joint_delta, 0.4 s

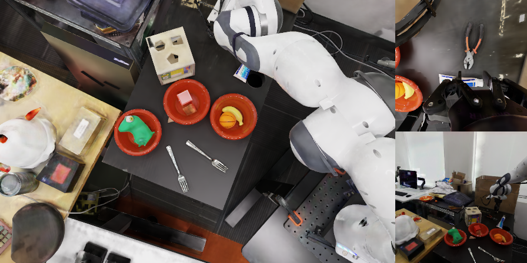R joints -6 73 -23 -67 30 134 129, 671 -279 102, -1 0 -100, 24 -97 0, 58. Camera 482 174 1144, 7 -8 -99, -75 -67 1

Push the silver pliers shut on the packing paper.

R499500500500501498498501
